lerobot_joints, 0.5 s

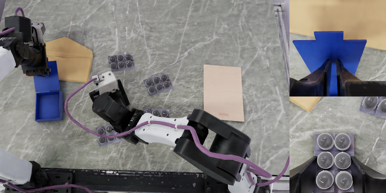R joints 64 121 65 19 30 19, 292 116 32, 76 41 -51, 48 -88 1, 50. L joints 3 99 67 -38 -2 -4, 353 329 72, 35 5 -94, 13 -99 0, 7. Camera 15 -10 833, 33 0 -94, 3 -100 1
{"right_j1.pos": 63.8, "right_j2.pos": 120.8, "right_j3.pos": 65.1, "right_j4.pos": 19.0, "right_j5.pos": 29.8, "right_j6.pos": 19.4, "right_grip.pos": 58, "left_j1.pos": 3.5, "left_j2.pos": 99.3, "left_j3.pos": 66.9, "left_j4.pos": -37.7, "left_j5.pos": -2.4, "left_j6.pos": -4.2, "left_grip.pos": 9}

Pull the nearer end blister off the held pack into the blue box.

{"right_j1.pos": 63.8, "right_j2.pos": 120.8, "right_j3.pos": 65.2, "right_j4.pos": 19.0, "right_j5.pos": 29.8, "right_j6.pos": 19.4, "right_grip.pos": 52, "left_j1.pos": -1.0, "left_j2.pos": 99.9, "left_j3.pos": 79.9, "left_j4.pos": -54.0, "left_j5.pos": -4.9, "left_j6.pos": -21.3, "left_grip.pos": 43}
